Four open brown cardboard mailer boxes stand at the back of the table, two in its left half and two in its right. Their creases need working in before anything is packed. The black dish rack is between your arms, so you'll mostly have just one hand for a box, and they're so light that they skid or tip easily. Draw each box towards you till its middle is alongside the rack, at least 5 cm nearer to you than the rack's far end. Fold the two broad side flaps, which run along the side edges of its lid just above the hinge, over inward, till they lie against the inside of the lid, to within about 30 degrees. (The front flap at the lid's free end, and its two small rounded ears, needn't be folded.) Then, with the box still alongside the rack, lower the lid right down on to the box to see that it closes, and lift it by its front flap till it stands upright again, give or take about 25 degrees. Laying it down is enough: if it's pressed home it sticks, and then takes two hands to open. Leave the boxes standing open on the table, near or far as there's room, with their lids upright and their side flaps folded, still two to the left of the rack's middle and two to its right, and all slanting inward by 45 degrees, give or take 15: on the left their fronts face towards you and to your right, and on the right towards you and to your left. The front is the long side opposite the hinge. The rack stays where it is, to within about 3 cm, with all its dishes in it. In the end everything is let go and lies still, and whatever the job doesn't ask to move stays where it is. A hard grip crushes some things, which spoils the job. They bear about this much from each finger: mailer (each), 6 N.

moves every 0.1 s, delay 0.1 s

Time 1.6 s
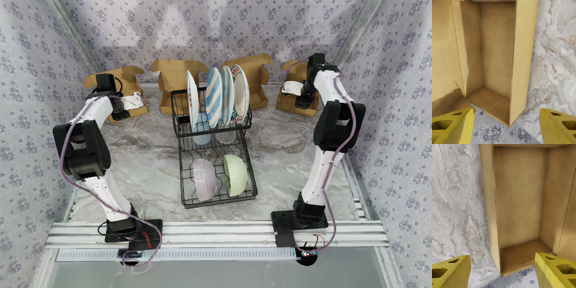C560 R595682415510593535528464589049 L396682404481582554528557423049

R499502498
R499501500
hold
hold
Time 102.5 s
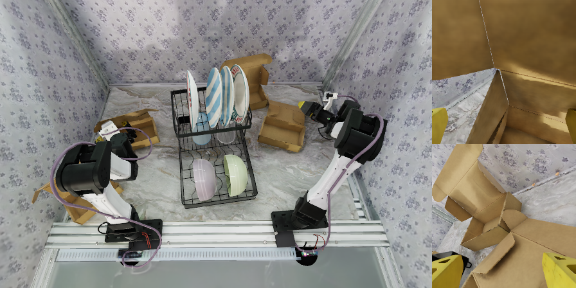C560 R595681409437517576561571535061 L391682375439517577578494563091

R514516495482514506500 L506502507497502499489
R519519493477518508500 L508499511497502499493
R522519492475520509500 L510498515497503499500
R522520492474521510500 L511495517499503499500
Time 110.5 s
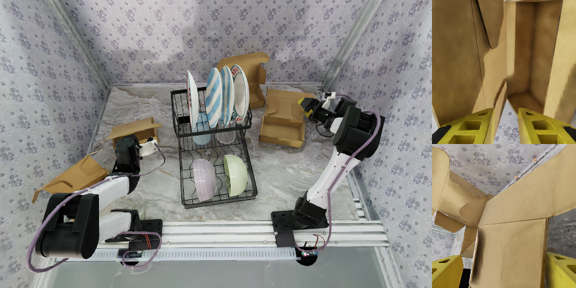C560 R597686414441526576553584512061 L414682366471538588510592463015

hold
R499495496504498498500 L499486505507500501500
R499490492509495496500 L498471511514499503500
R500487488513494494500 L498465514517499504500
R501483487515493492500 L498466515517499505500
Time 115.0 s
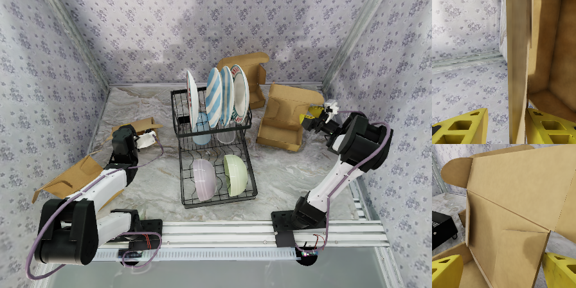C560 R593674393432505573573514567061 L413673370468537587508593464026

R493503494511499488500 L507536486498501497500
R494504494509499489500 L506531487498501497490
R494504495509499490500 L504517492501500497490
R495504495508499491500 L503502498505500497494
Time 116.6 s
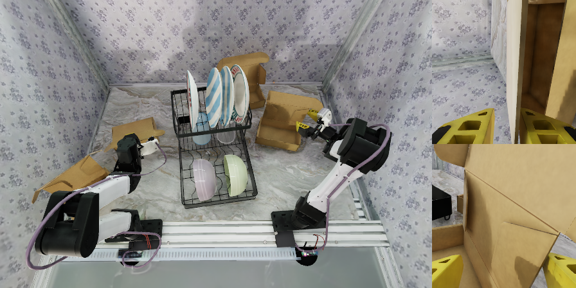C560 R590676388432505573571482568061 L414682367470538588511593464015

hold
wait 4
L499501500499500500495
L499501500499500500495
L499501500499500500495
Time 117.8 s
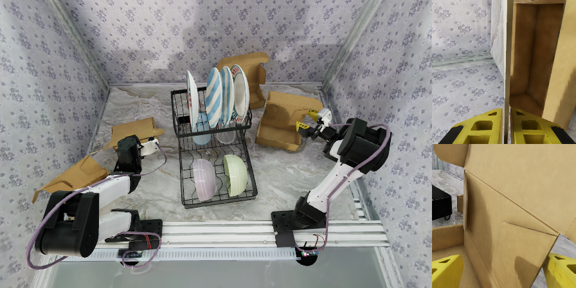C560 R590676388431505573571482568061 L414682367470538588511593464002

hold
hold
L500501500499500500509
R504503498498499501500 L501502496
R508506495498498502500 L502503492
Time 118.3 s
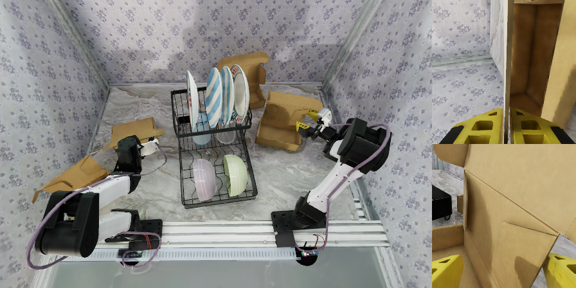C560 R590676388431505573571482568061 L414682367470538587511592463002

R514508495496500502500 L503505488
R519510497495503502500 L504505485
R513507491494509500519 L506505484
R505505484492514498519 L507503485
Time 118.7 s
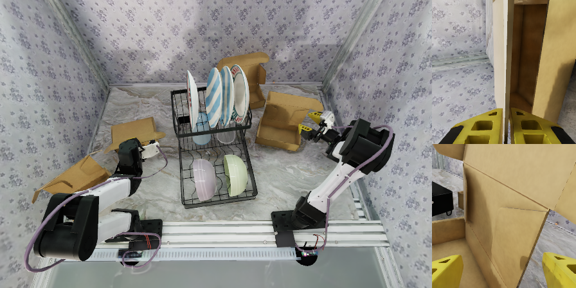C560 R593679386432506573572485568065 L415684364470540587511592462002

R496505474489517498511 L505501490502500500520
R493502469488519496500 L502500493502500500520
R494506469483519493500 L499497498503500499521
R494513469478519491500 L499495501505500499510
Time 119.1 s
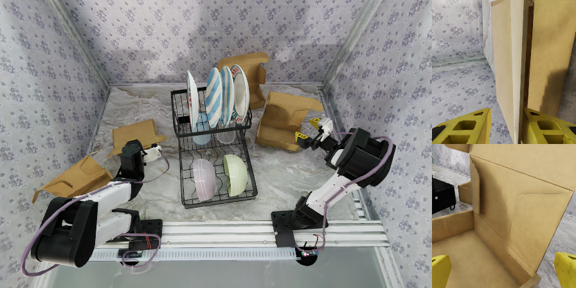C560 R589679376443515581580489559080 L417686361471540587510591461026

R495509474476517479500 L499495501506500499505
R493507476475513469500 L500496502507500499500
R494499482477510460500 L501499501507500499500
R499488487481508454500 L502500501507500499500
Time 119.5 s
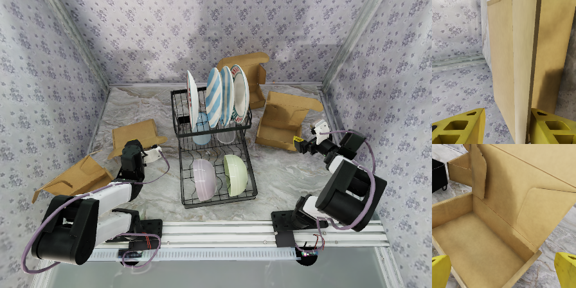C560 R586675370460539583582475551080 L417688361471541587510591460030

R505480489484509452500 L502501499507500499500
R508476487485511451500 L502501499506499499500
R506475488485509453500 L502499499506499499500
R504473490485508454500 L502497500506500499500
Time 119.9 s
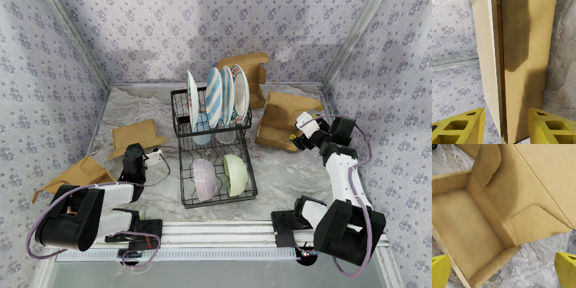C560 R582668370480557580567448554080 L417692360470542586509591459030

R502473495480502460500 L501497499506500498500
R502474498474498464500 L502499498505500499500
R503472509473496467500 L502497499505500499500
R502472512473494468500 L502495501505500499500
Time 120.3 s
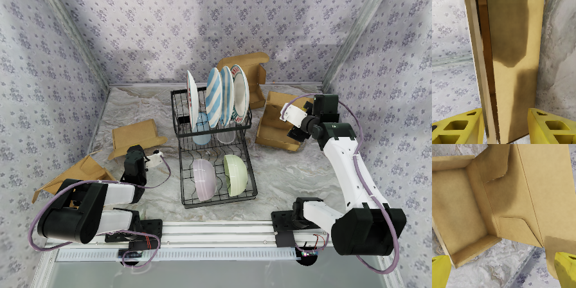C560 R575657374500575566538439569080 L417695359470542586509591459030

R500475515478494475500 L502492501505500498500
R499477519482494482500 L502492501505500498500
R503489518486497489500 L502492501505500498500
R505497517488498495500 L501493501505500499500
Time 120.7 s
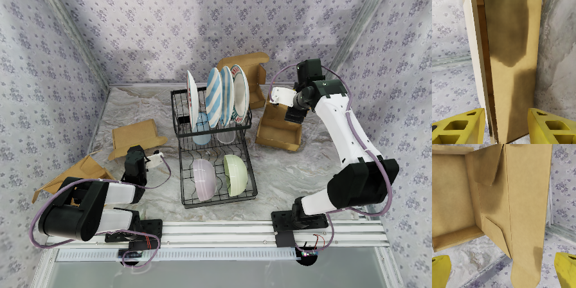C560 R572651384508584554523446581080 L417695359470542586509591459030

R509500517490500497500 L501493501505500499500
R511497522493501498500 L501493501504500499500
R511495515496501498500 L501495502
R508495504497501498500 L500497501
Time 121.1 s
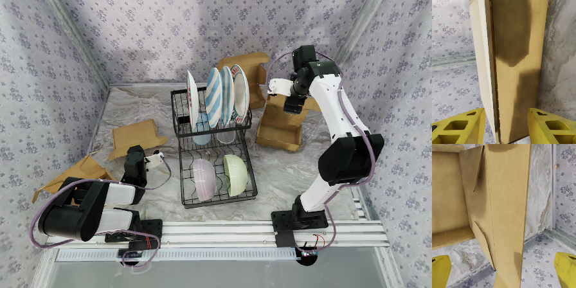C560 R573652395510588547521452585080 L418693359471540587510592462030

R504495494 L500497501
R503492494
R503492496
R503492497
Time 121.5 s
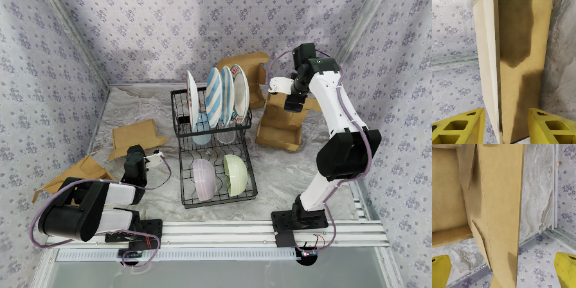C560 R573652394510589545521454586080 L418693359471539588510592463030

R503494497
R503498497
R502500498
R502499499
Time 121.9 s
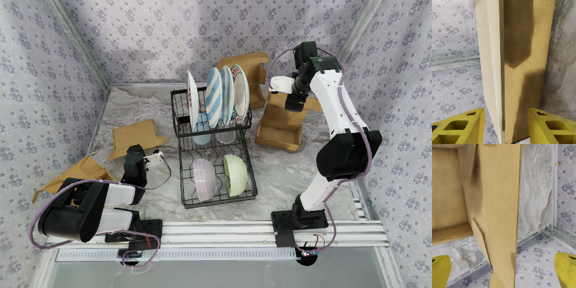C560 R573651393510589544521455587080 L418692359471538588510592463030

R502499500
R501498501
R501498501
R501499501
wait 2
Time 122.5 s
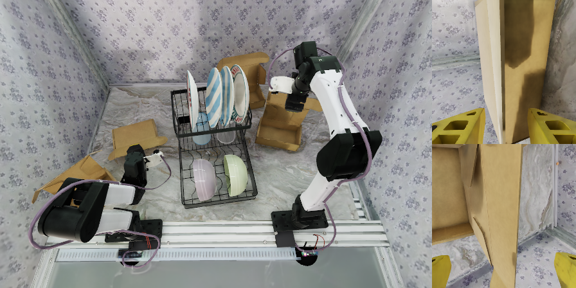C560 R573651393510589544521455587080 L418692359471538588510592463030

hold
R500508504502499502500 L499495502500499500495
R499516508503498504500 L498488504500499501495
R501528503500498504500 L498482507501499501495
R501534497498498504500 L498479510501499501495
R497522498500498504500 L497482510499499501495
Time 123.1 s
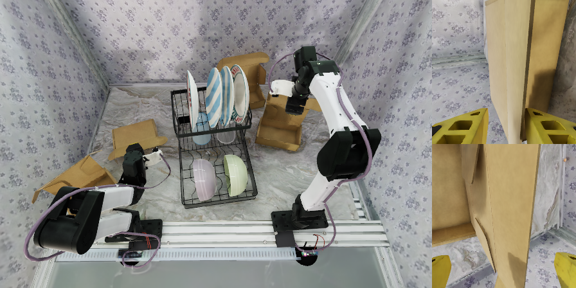C560 R576659393511591540521458588080 L418687360471536589511593466023

R495508501502498504500 L496484509497499501495
R492496501507498503495 L496485510497499501495
R491495497508498503495 L495485510497499501495
R490495491509498503495 L494486510496500501495
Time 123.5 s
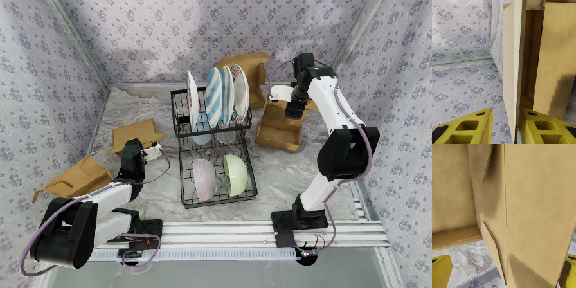C560 R576662392511591540521459589077 L418683362470536589511593466017

R489493489509498502495 L494484511496500501495
R490493490512499501495 L494482513496501500495
R488494492514499500495 L496482515494502500495
R487496491516499499495 L496482516493502499495
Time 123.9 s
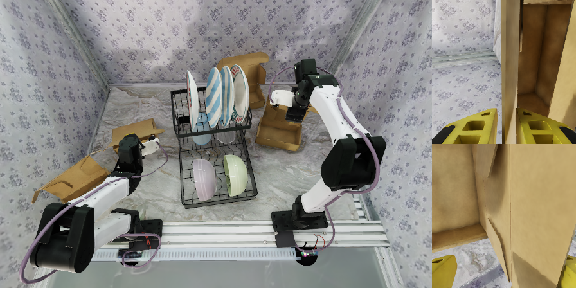C560 R575663387510589545520454586069 L415677366468538587512593464008

R488496491519501499495 L496481517491503499495
R490496491521502498495 L495479520489503498500
R491496491522502498495 L494478522487503497500
R492496493523502498495 L496475518484503496500
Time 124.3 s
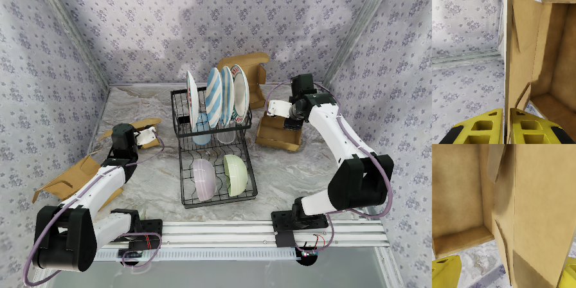C560 R573665381512583554518444581063 L413668371468542585514591461002

R493497494524503498495 L498473512481504496500
R493497495525503498495 L502469501481504495500
R492497495525503498495 L504468492482503495500
R493497496526503499495 L504471485481502495500
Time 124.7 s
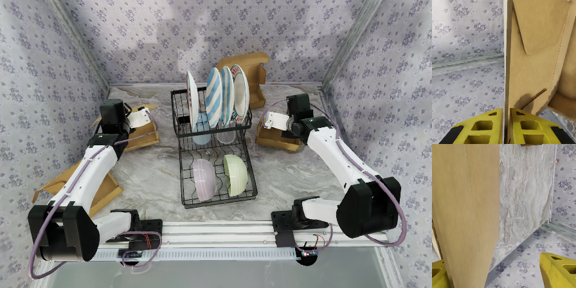C560 R572669375515573566514432572055 L413652376470550581516586452002

R494496497526503499495 L504472482481502495500
R494497497526503500495 L503479486483497495500
R494498496526503500495 L503488489484492495500
R494498496524503501495 L501503495486485495500
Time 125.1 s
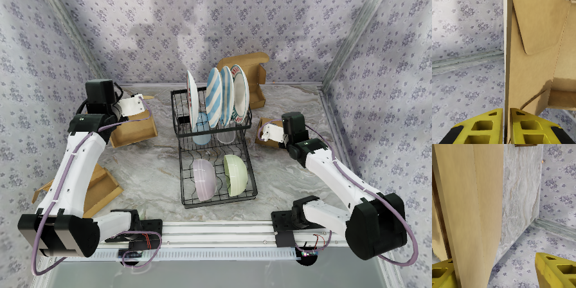C560 R570674370518561577511421560048 L413637374472559576520581445002

R494498497523503502495 L499510499488479496500
R494495500522502503495 L495512501491474498500
R494496499521502503495 L492508502493471499500
R494496501520502504495 L490504503495470499500
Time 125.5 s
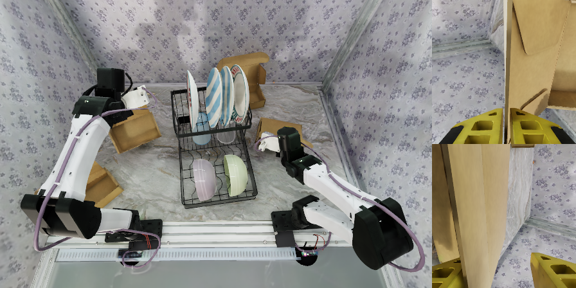C560 R569679367519550584508414550041 L415638374463567564534574442002

R494495501520501504495 L489502502496470499500
R494498502517501504495 L489502499496477500500
R494503501515500503495 L491504496496485501500
R495508499510500502500 L492505494496492502500
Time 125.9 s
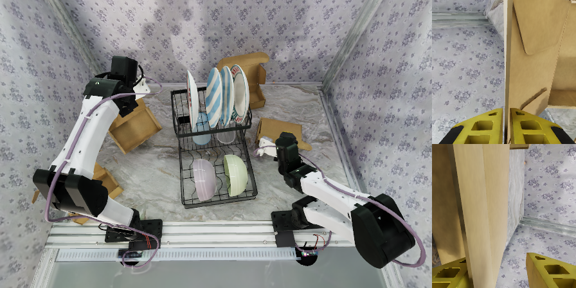C560 R568683365520542589508409541034 L414638376451569553549572451002

R496509497508500502500 L494504496497495502500
R497506496507500502500 L496503499497497502500
R497506496507500502500 L497503499497498502500
R497505496506500503500 L498503500497499502500
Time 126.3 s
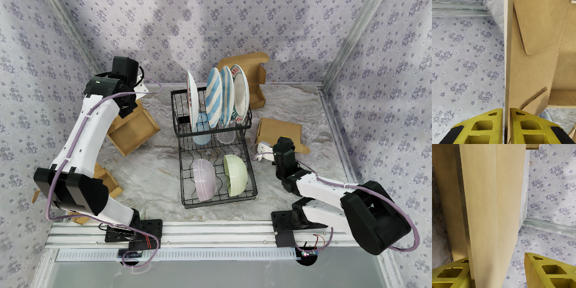C560 R568690364520540589506409540032 L413638375448570549551572452002

R497503496505500503500 L499503501
R497502496505500503500
R497504495504500503500
R498504495504500502500
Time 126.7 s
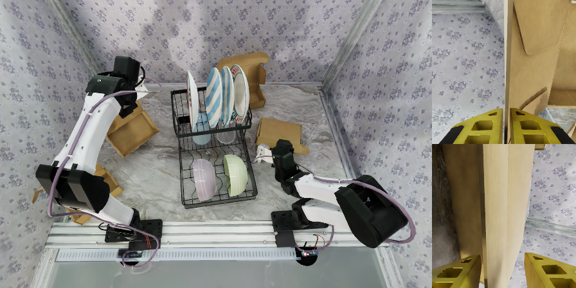C560 R568692363520541589505409541032 L413639375447570547550571451002

R499500496504500503500
R499496498505500504500
R498495498505500504500
R498495498505500504500
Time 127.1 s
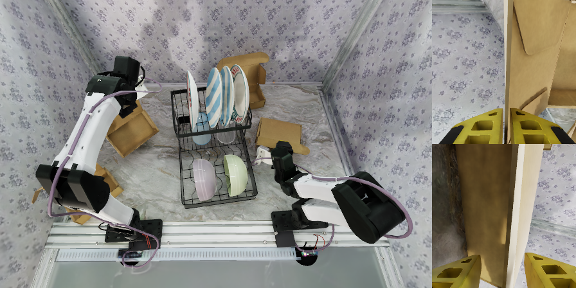C560 R568693362520542589504409542032 L413639375447570547550571451002

R498495498505500504500
R498495499505500504500
R498494501505501503500
R499495501503501502500
